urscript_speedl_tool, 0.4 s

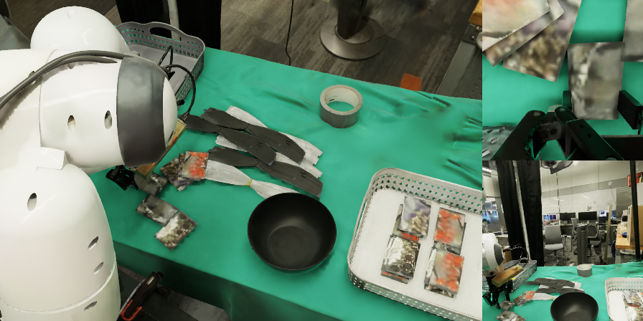R -223 968 605, 6 100 1, -52 5 -85, 47. Camera 961, 0 83 56, 100 0 0

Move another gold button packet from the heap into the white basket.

speedl(in_tool([-0.001, 0.001, -0.007, -0.01, 0.00, -0.01]), a=5)
rq_move(154)
